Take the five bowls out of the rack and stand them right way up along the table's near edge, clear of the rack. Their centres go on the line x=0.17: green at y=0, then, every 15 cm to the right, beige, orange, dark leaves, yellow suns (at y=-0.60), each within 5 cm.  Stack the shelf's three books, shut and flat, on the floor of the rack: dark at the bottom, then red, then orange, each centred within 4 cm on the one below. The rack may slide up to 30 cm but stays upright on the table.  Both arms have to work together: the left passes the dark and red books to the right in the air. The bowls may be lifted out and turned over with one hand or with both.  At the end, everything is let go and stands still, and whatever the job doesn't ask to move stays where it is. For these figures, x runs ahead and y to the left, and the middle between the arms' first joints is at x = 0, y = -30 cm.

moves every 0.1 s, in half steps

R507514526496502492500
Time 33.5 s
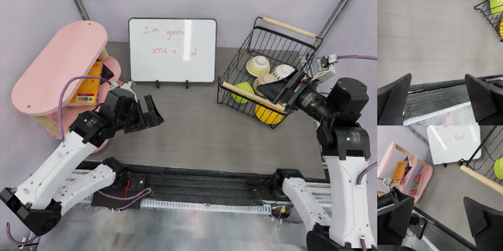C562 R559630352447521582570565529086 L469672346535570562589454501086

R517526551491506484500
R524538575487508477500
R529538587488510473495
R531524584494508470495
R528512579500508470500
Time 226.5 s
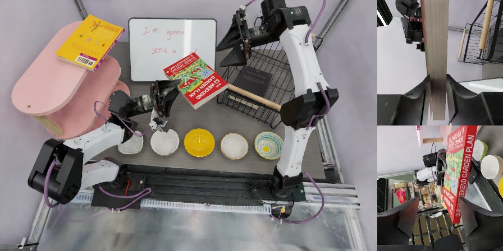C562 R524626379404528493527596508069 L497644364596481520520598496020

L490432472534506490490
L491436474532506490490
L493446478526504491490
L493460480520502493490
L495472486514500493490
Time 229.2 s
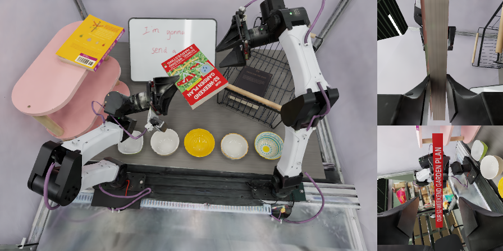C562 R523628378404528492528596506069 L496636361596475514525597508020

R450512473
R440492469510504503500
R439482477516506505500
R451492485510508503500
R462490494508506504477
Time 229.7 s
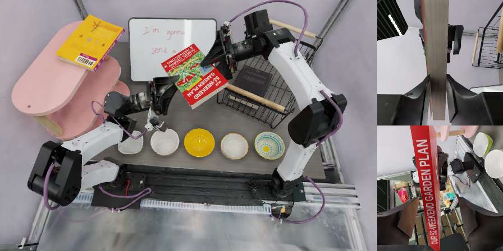C562 R512633370405529490529596505066 L496636361596474514525597508020

R478484507508508504477
R491486513506508502460
R496484506506506502460
R498482502506504502460
R500488502504504500481 L498494496
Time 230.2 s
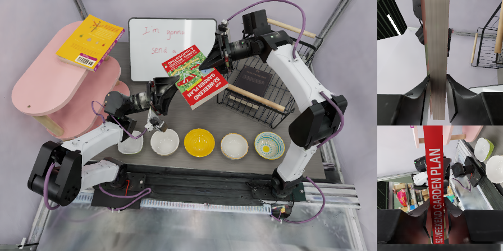C562 R510632371404528493528596506018 L496636361596475514524597507020

R500490502502504500483 L500494498
R500490502502504500483 L500496498
R500492502504504500483 L500496498
R500494502 L498496498502500498530
R502496504 L500498498502500498530
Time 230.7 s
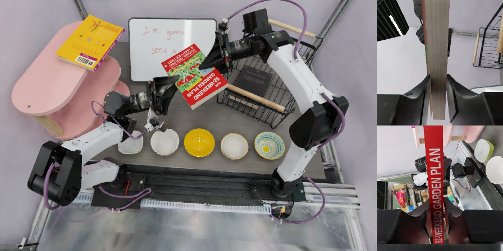C562 R510631371404529494528596507018 L495634361595473514526596511034

R502500504 L500502500500500500528
R502496500 L504520504490502505500
R502496500 L504522506490502505500
R502496500 L504522506490502505500
R500496498 L506522504490502505500
R523484513 L490530509486494505500
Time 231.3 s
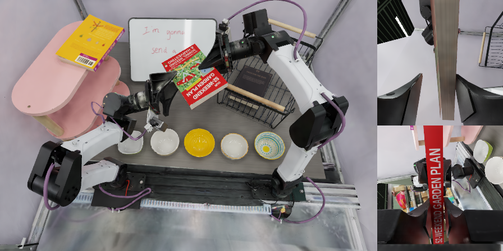C562 R510632371405529495529595507018 L495633360595471514527595513050

R548472527 L475538513482486503500
R556466531 L469540516482482503500
R564490539498506504490 L472536530478474501500
R564524531492512506490 L481532547472470502500
R555536521488512509490 L487530555468468502500
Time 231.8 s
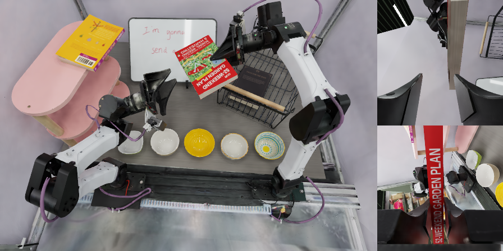C562 R521633380405532505532594504018 L490633363592471526527596512050

R559524525497518512490 L487526563468464502500
R564498531509524514490 L489512563470462502500
R560484527513524513490 L489508559474464501500
R566474530515526511490 L485510555474462501500
R570474538514528507490 L483514553474462503500
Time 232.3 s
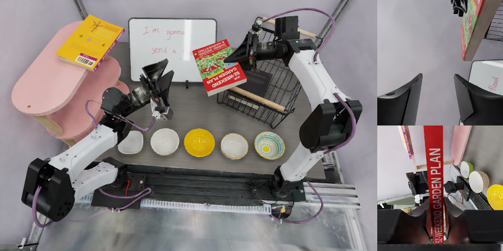C562 R533639386407530521530595499018 L488631372584474547527596505050

R570480538512528505490 L483514547474464503500
R576482540510530501490 L480508543476464503500
R578480540508530502490 L478508539476462503500
R578476538508530500490 L478508535478464503500
R582478538508530500490 L474508531478464505500
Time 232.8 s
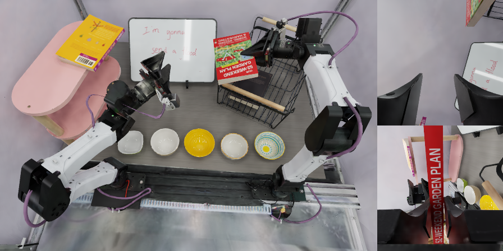C562 R549638395414529542531595496018 L485630378572480567526596500050

R582482538508532498490 L470508530478462505500
R580486536508530498490 L469508526478464505500
R578498538508530494490 L471506522480464505500
R576508542506530492490 L469508522480464505500
R572512542505530490490 L469508520480464505500
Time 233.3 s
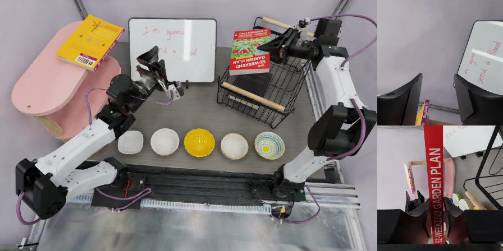C562 R563639401425531558533594492018 L481628382557488581526597496050

R562532543503528488490 L469510518480464507500
R557550545501526484490 L469514520478464507500
R553564547499524484490 L471518518478466507500
R545574548499522482490 L471518518476466507500
R539586550499518480490 L471518516476466505500
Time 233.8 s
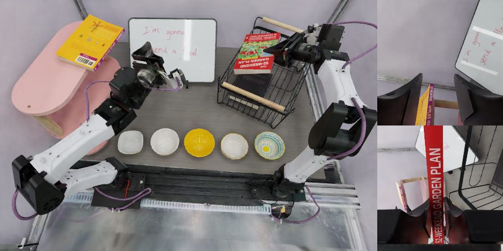C562 R573649408439540569539590483018 L474626385537497593524597494050

R535596550497516478490 L471516514476466503500
R529598548497514478490 L471516512478466503500
R525596545499514478490 L468518510478466503500
R522594543501512478490 L470518508478466503500
R514594537503508482490 L470518508478466503500
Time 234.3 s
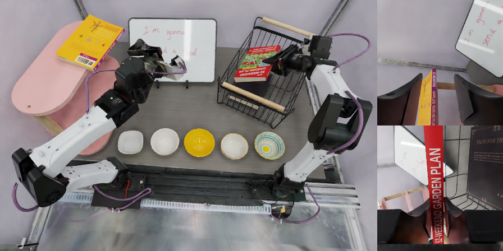C562 R579666412451550571546584472018 L468625387518506598524597490050

R508592536505504486490 L470516508478466503500
R504594530507500488490 L470518506478466503500
R502562528508498492490 L466518506478462503500
R497528526512496493490 L462518506476456505500
R495498524514496495490 L458518506474452505500
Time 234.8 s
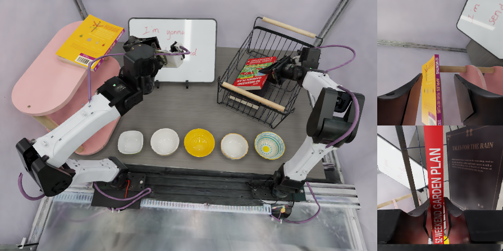C562 R581683414457556571549580467018 L461623389492517598525596486050

R493488520514494495490 L456518504474448505500
R493492514510494495490 L454522503474446507500
R493496512508494498490 L450524501476444509500
R493496512508496498490 L450526499478444509500
R495496510506496500490 L448526497483442511500
